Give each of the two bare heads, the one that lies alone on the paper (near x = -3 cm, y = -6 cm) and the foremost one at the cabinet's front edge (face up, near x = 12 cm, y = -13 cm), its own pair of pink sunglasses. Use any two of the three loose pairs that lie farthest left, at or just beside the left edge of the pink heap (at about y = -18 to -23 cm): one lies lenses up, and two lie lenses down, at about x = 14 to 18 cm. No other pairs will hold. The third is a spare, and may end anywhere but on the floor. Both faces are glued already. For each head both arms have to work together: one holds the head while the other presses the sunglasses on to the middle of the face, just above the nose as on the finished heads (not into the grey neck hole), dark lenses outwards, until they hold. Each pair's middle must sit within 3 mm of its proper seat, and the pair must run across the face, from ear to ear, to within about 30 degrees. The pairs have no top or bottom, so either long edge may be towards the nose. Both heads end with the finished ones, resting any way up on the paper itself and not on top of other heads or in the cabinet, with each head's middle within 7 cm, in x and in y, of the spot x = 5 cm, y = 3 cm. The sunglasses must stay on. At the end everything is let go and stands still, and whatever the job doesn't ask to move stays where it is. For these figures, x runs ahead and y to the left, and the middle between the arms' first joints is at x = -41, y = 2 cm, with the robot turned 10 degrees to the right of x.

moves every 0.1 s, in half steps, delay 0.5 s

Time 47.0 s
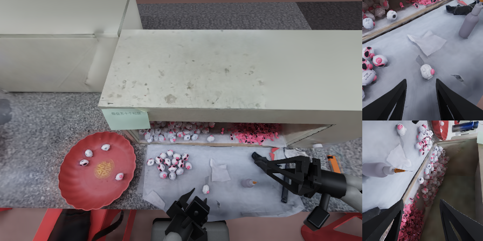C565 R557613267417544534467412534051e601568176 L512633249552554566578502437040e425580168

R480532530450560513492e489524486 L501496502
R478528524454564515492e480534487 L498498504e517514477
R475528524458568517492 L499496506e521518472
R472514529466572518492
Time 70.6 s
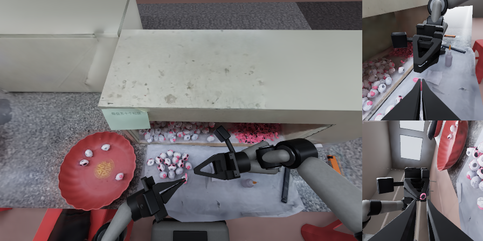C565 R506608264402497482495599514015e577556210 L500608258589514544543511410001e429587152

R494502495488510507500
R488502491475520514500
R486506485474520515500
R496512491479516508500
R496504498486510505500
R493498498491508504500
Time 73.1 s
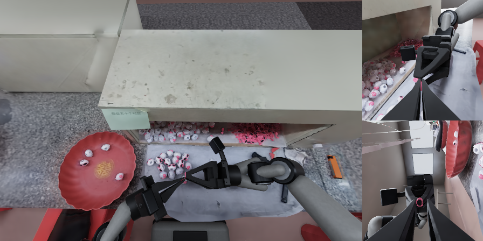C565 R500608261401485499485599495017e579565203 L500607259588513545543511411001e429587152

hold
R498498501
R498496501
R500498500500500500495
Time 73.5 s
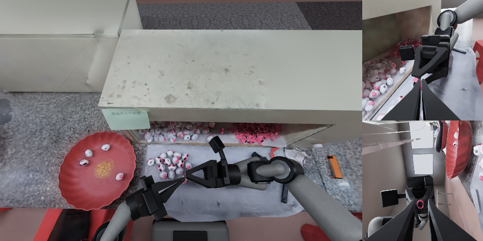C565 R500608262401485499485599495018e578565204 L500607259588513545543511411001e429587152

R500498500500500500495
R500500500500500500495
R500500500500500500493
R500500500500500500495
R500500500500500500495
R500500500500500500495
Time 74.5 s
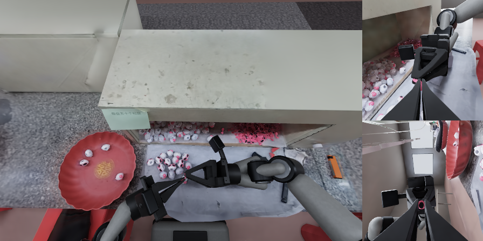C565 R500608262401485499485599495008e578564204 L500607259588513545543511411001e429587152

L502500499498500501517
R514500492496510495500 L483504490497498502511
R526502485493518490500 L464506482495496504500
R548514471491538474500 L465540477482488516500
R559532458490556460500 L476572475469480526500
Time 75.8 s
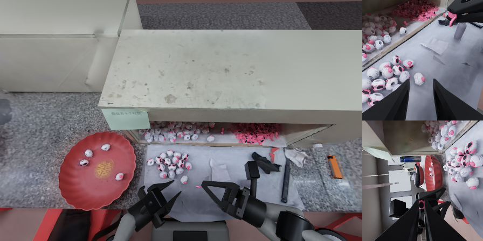C565 R513607255416518552515598490007e606554178 L495626254573544553559499419034e427585149

R516506485488510497500e503474508 L504506505
R510504487492506499500e501472512 L502504503
R510496503 Le493496508
R510496510 Le493494508
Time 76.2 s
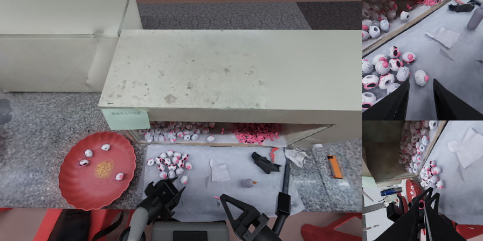C565 R525609248446543572527590466007e611548169 L497633258566552554564499423034e429587153

R502500503
R504502502
R503502500
hold
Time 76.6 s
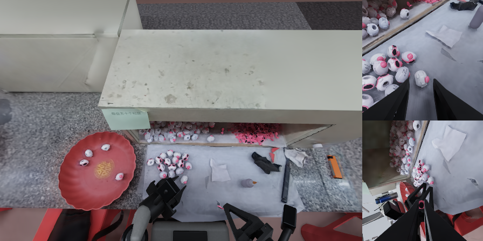C565 R526611244451551571527586456007e611545169 L498634258566552555564499423034e430587154

hold
hold
hold
L508508504
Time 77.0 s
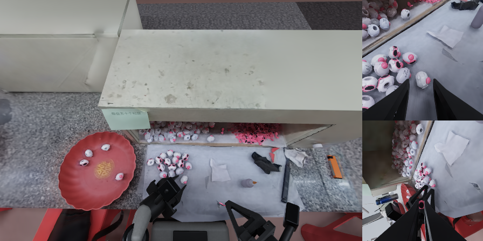C565 R527610245452551571527586457007e611544169 L498634259565552555564500424034e430587155

L516516511
L514516512
L507508512
L502506509
L502508503
L501502502500500500495
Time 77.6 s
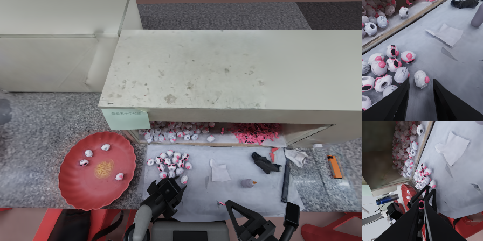C565 R527610245452550572527586457007e611544169 L499636258565553554564499423034e430587156

L501500502500500500495
L500500500501500502492
L500500500501500502492
L500500500500500500492
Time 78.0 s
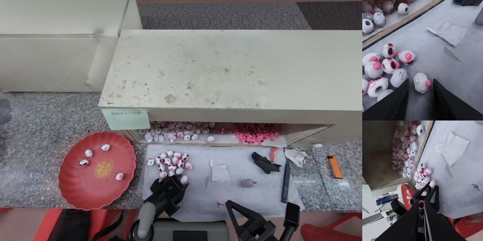C565 R527610245452550572527586457007e611544169 L500639260565553555564499424034e432588157

L502500499500500500492
L500500500500500500495
L500500500500500500495
L500498500500500500506
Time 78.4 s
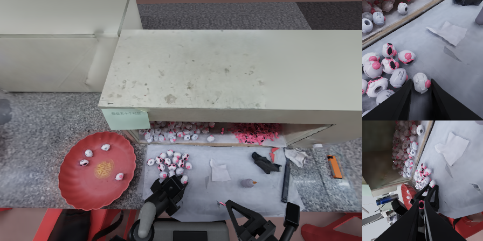C565 R527610245452550572527586457007e611544169 L500639260565553555565500424025e432588157

L499490498501502502500
L496482495505506504500
L500470493516516508500
L500468487522524513500
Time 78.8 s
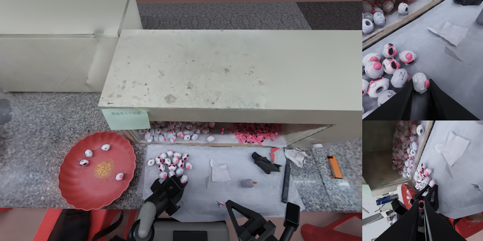C565 R527610245452550572527586457007e611544169 L500639260565552555565500424023e432588157

Re498484511 L507460482540536520500
Re498482514 L516452481554546525500
R478494504498500504500 L516456478558550527500
R453492501496500511500 L517458480561548527500
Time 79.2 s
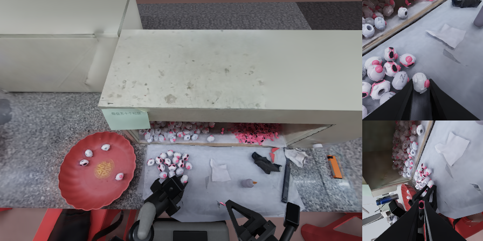C565 R527610245452550572527586457007e611544170 L500636260566552555563503422023e431587157

R424502490489500518500 L515466484555542523500
R410508488486502521500 L509476486549534518500e481478522
R425516494488502514500 L504482492535522513500
R446520498492500509500 L502486496524514509500
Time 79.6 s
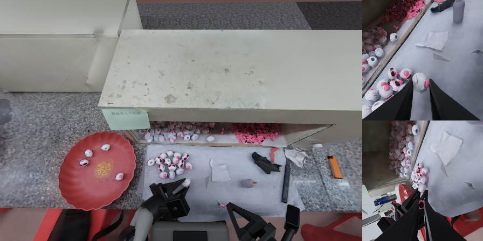C565 R528611244452551571527586456007e611543171 L502628257573545552538536415023e424582158

R471520502494498505500 L502490496515508504500
R483518500494498502500 L500496497510506503500
R490512497
R491506492
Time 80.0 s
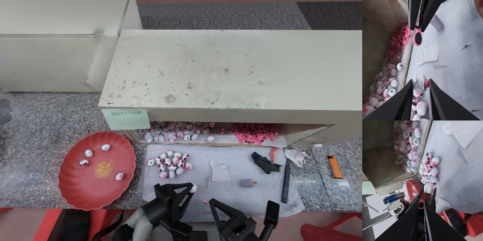C565 R515609246448548571517587454007e607552173 L506621253581537546508570429023e420578161

R494506492
R496506491
R496506491
R494506492
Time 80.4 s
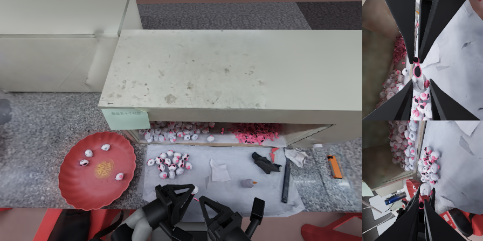C565 R511612248448548570514586451007e604558175 L506619253582536545502577436023e419577162

R495506494
R496502495
R498502497
hold
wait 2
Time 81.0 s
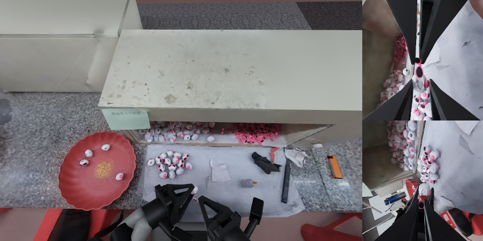C565 R510613247448549570514586450007e603558175 L506619253582536545501577436023e419577163

hold
R498502504
R496504508
R494504509
R496500508
R499502508
R500506510
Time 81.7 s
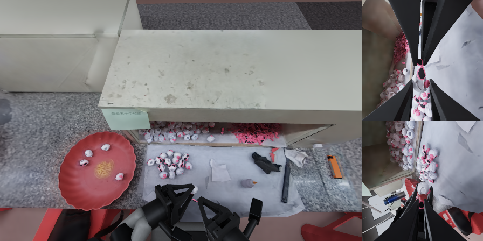C565 R510613247447549569514585450007e603558176 L506619253582536545501577436023e419577163

R500504510
R497502510
R498502511
R500502510
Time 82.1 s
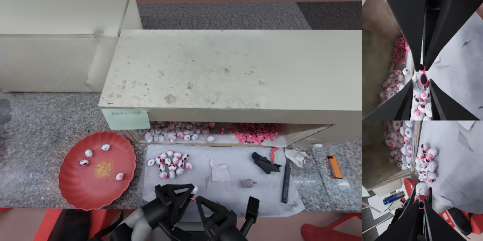C565 R509614247447550569514585449007e602559177 L506619253582536545501577436023e419577163

R500504510
R498504511
R501504512
R502504509 L503496500
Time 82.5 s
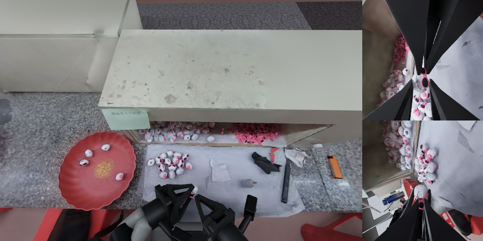C565 R508616249447550568514585449007e602560177 L506619253582536545501577436023e419577163

R502506509
R502506509
R503504510e494514495
R503506510e495514494
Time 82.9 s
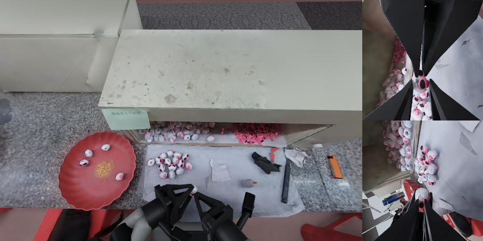C565 R508617250447549569514585450007e601561178 L506620253582536545501577436023e419577163

R502506509
R500506510
R500500500500500500500 L502496499
R500500500 L503496498
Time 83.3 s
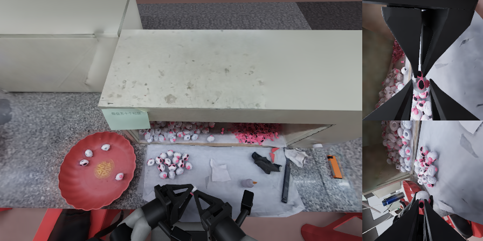C565 R508617251447550568514585450007e600562178 L505620253582536545501577436022e419577163

L503494498
L503494498
R500496497 L504494499
R501494494 L504496499
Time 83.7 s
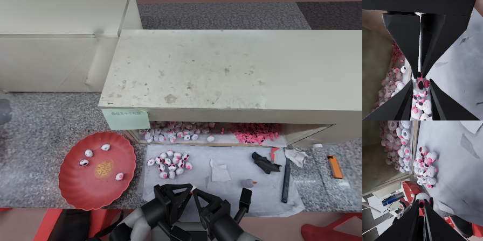C565 R507618252446550568514585449007e599564178 L505621253581537545501576436022e419576163

R502494493500500500514 L504496499
R501494494500500500508
R502498496
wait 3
R503496490
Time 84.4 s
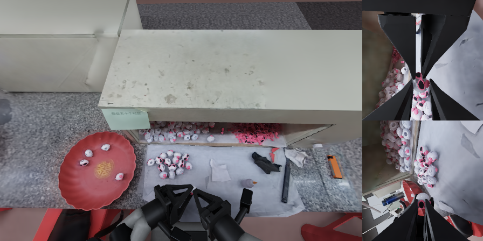C565 R507617252446550568514585449013e600563178 L505620253582537544501577436022e418576163

R504492485
R507488482 L497504500
R511486484 L494506499
R516484488514500495500 L484512502489494498500
R517482490524498492500 L475516507479488496500
R522490509547496482500 L462524509461476492500
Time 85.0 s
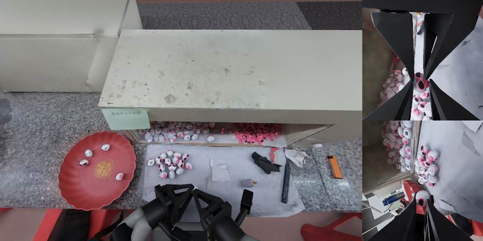C565 R507617251446550568514585449015e600563177 L506619253582536545501577436022e419577163

R525494529565496473500 L453530508448468487500
R526510541569498465506 L452534506441462482500
R518512547567498462506 L452536506441460482500
R514512555563500457505 L455540504443458481500
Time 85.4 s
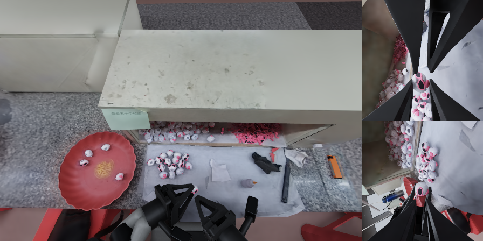C565 R508614247446548569517587453015e602561175 L505619253582536545504575433022e418576162

R515514559561502454500 L455542504443456481500e496496498
R515516564553504450500 L462546503454462482500e501502502
R522518571545510446500 L466544505466470488500
R528512584533514445500 L475540507480480493500
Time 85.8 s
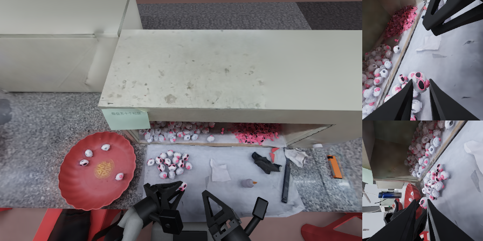C565 R514615252452526584538592493017e601562175 L497625255575544549529545415022e417575160

R530512590525516443500 L482534506488488497500
R536510593509518443500 L489524506494492499500
R537514592495522444500e418640369 L492518503
R548528577473530445500e377644367 L494512502498498501508
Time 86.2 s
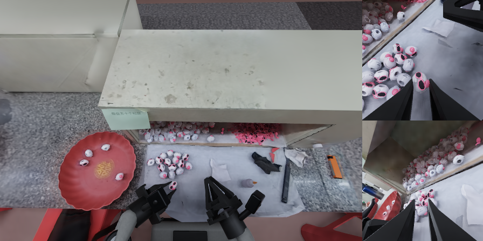C565 R518621262459508591568570524018e592570180 L490632255569552551555508417022e417575159

R568564564453536441500e344612417 L493510500
R571550557450536457500e352564477 L496504501500498500514
R544512555460530477500 L494504502
R509494541474516492500 L493504500
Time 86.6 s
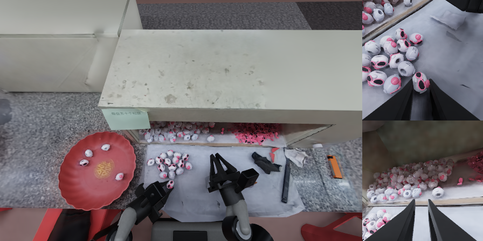C565 R524621282471507596590535525018e583577183 L488638256566554552561500421022e419577159

R509496531484512495500 L496504498498500501496
R519506518491508494500e458500517 L494486495500500500495
R509512508493506498500 L488466494
R495508504 L486460491
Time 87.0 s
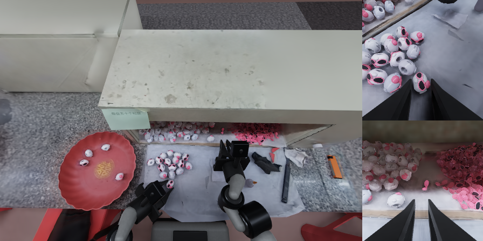C565 R536631294499540592600504499018e561595171 L488638256566554552562500421031e419578159

R498506501 L487464492
R504502502e475504494 L491484492
R503502500e475504494 L496496495
R496504498 L498502497
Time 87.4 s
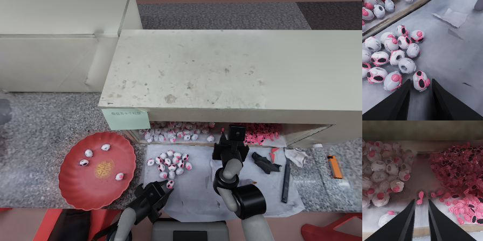C565 R537629300508549587600499491018e550595177 L487637256566554552562500422030e418577159

hold
hold
hold
hold
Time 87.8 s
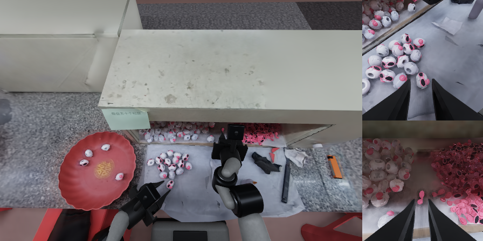C565 R537631300509550586600499490018e546595177 L486632255566554552562500422030e415573158

hold
hold
hold
hold
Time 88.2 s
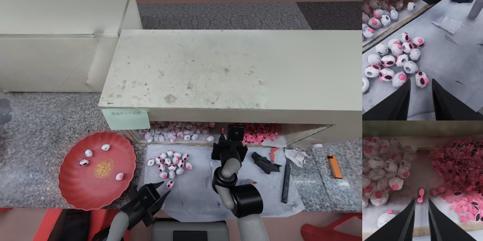C565 R537631299509550586599500490018e545595176 L485632254566554552562500422030e415573158

hold
hold
R500506510500498500507
R500514520500498500507
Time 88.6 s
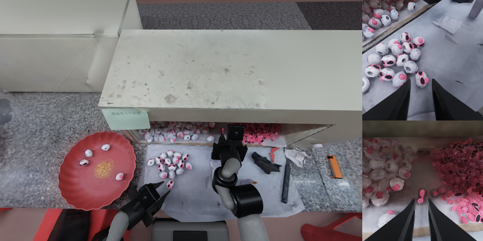C565 R537631300508550586600500491018e545595177 L485632254566554552562500422030e414573158

R503520518500500500505e471494515
R505512516e462496509
R496512508
R496518501
R503516498
R504512499e468498497
R503508500e468498497
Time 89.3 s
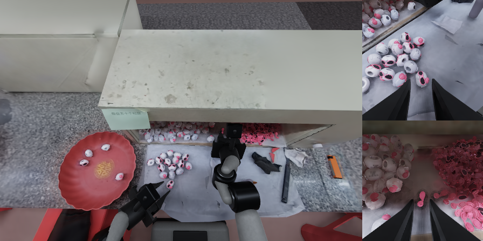C565 R537633302508550586600499492023e543595178 L485632254566554552562500422030e414573157

R496506498
R496504498
R499504498
R500504497
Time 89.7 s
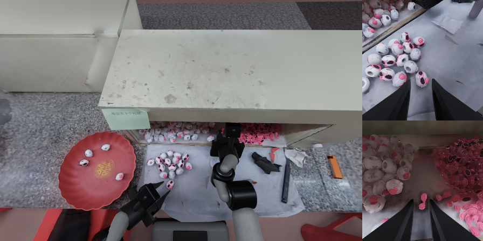C565 R537635303507550586600500492023e539594179 L485632254566554552562500422030e414573157

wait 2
R500506500
R500508500
R500504500
R502504499
R502504499
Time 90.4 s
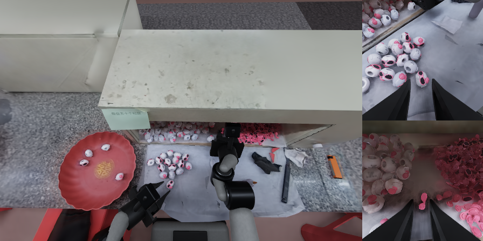C565 R537636303508550586600500491023e536594179 L485632254566554552562500422030e414573157

R502504499
R502504499
R502504499
hold
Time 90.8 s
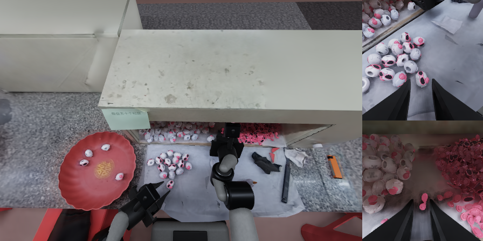C565 R537636303507549587600500491023e536594179 L485632254566554552562500422030e414573157

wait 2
R503500500500500500495
R503500500500500500495
R503500500500500500495
R503500500500500500492
R503500500500500500495
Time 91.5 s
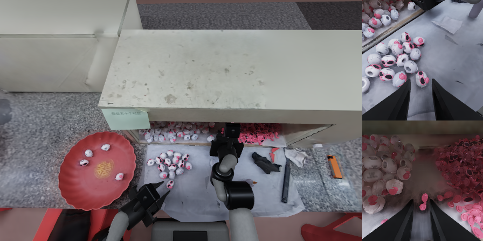C565 R537636304507549587600500491023e536594179 L485632254566554552562500422030e414573157

R500500500500500500493
R500500500500500500494
R500500500500500500494
R500500500500500500495
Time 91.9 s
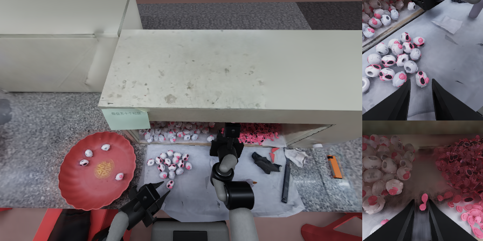C565 R537636304507549587600500491018e536594179 L485632254566554552562500422030e414573157

R500500500500500500495
R500500500500500500495
R498494497497498502506
R496486495495494506500
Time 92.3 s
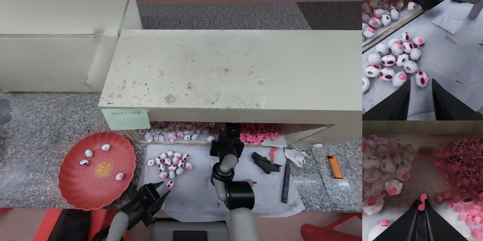C565 R537636304507549587600500491009e536594179 L485632254566554552562500422030e414573157

R490484487491486514500
R486480485489480521500
R480474477482468536500 L500488500496496491495
R478470471478460547500 L499478498493492480495e489488498
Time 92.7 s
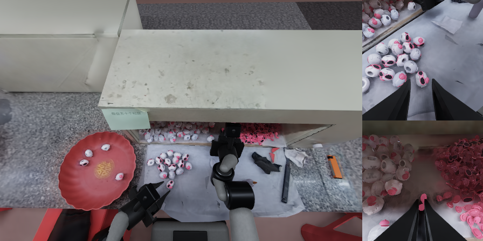C565 R537636304507549587600500491008e536594179 L485632254566554552562500422030e414573157

R480460470480458550500 L504472499484484462492e494496492
R473456471483456553500 L508472501478478444493
R469456466484456555500 L512470503472478433500
R471460462483458553500 L516476501470482430500
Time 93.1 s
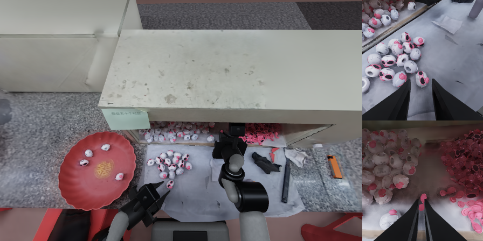C565 R534635300490558581599514502008e539595178 L485631254566554552563499422029e414573157

R463462455481456552500 L516474505467486430500
R464460452480458550500 L517472510466488428500
R464456452482458546500 L517474510465494431500
R459456449481458544500 L518472511465500431500e520518520
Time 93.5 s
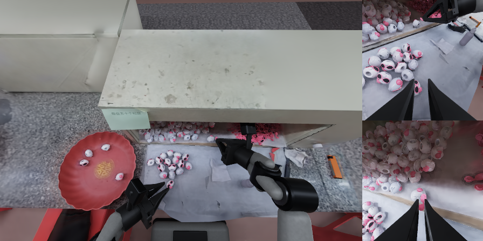C565 R529629292445557561582552524008e549594180 L487625255574539555566469432018e414573155

R451454442480456540500 L522468516465504431500e520516533
R450452440481456537500 L528466517465508431500
R457458450485462526500 L529470518471510442500
R465466457486470518500 L530472520478510454500
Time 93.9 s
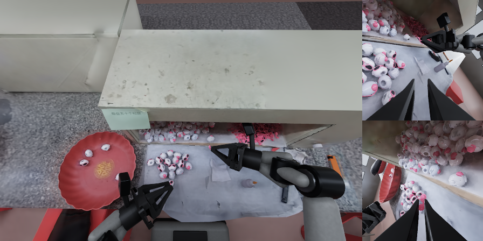C565 R522622282413536533546582534008e562589186 L490620255582513555545425452018e419579153

R474474469491478512500 L526474521487508470500
R480482477493484508500e517472520 L523480517493504480500
R488488487497490502500e516474515 L517488512496502491500
R494494495 L516494508
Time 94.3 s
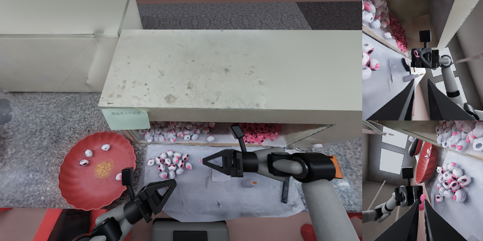C565 R512614270401511501511595529008e570582193 L494615257584488553502403475018e424582158

L509500506
R498500497 L505502504
L503502500
L504502499
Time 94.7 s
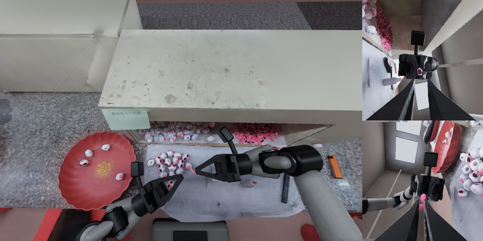C565 R507609264401501486498598521008e573577197 L499611260583477551483403484018e427584164

R496500498 L504502499
R496500498 L504502499
Re504492505
Re504492505
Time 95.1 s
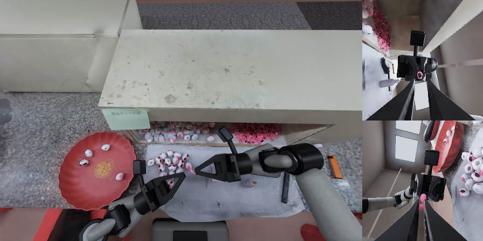C565 R507608264401502485498598521008e574576198 L500610261583476551482403485018e428585165

hold
R502500503
hold
hold
L508498501503490500500
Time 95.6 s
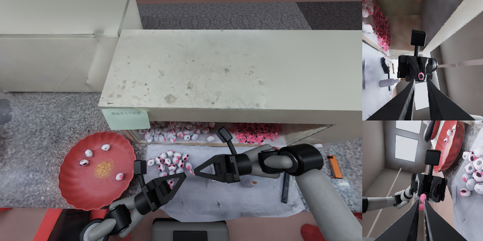C565 R506608263401501485498598522008e575575198 L500610261583476551482403485018e428585165

L514496502504482502500
L519494498503484500500
L514498499501490502500
L511498502501494502500
L510496503
L506500501
